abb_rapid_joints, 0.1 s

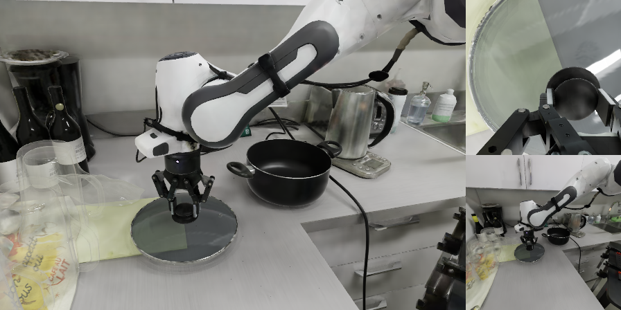R joints 11 60 16 -71 -18 130 -90, 692 285 75, 1 1 -100, -86 -51 -1, 46. Camera 256 654 515, 56 -69 -46, -77 -64 2
MoveAbsJ [10.7,60.1,16.5,-71.0,-17.7,129.5,-90.4], vmax, fine, tool0;
g_MoveTo 46.3;

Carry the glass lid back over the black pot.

MoveAbsJ [9.3,50.8,18.5,-75.3,-16.6,123.7,-91.0], vmax, fine, tool0;
g_MoveTo 5.9;
